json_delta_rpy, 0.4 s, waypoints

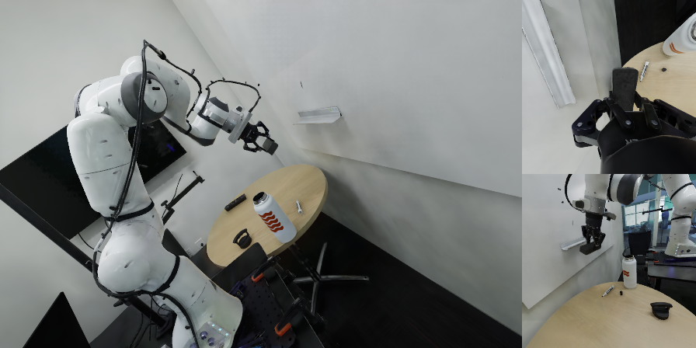R 497 419 334, 40 -8 -91, -90 15 -40, 48. Camera 251 -608 654, 13 92 -36, 78 -32 -54

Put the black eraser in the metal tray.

{"arm": {"position": {"x": 116.1, "y": -71.5, "z": 79.0}, "rotation": {"roll": -3.5, "pitch": -6.6, "yaw": 10.8}, "grip": 0.10}}
